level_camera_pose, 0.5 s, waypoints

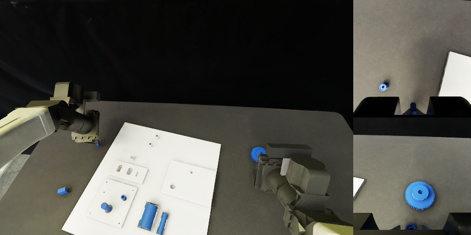R 249 546 210, 5 59 81, 100 0 -6, 35. L -297 533 325, -1 90 44, 100 1 1, 7. Camera 569, -2 78 63, 100 3 0
R562636303505559581600500494035 L426633331499590544600501501007

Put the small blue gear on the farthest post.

R562636303504559581600500494035 L440623317490589545596520482000
